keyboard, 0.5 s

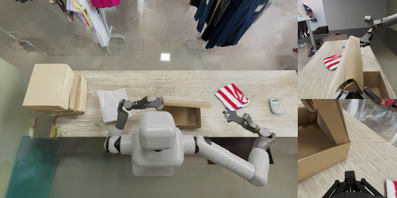R 534 1028 270, -71 32 62, 58 -22 78, 0. L 116 935 307, 100 -3 6, 6 3 -100, 0. Camera 1222, 0 94 34, 100 0 0

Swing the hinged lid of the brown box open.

L> a2 r16 w59 q2 l1
